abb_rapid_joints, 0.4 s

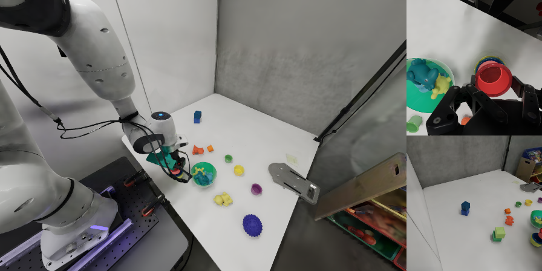R joints 7 17 -5 -160 9 177 -29, 362 -5 122, 0 -1 -100, -38 93 -1, 68. Camera 185 -383 734, 53 49 -69, 69 -72 2
MoveAbsJ [6.9,17.4,-4.7,-159.7,9.4,176.7,-28.6], vmax, fine, tool0;
g_MoveTo 68.2;

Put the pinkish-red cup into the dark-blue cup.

MoveAbsJ [6.9,19.6,-3.0,-157.9,10.7,177.0,-27.0], vmax, fine, tool0;
g_MoveTo 28.5;
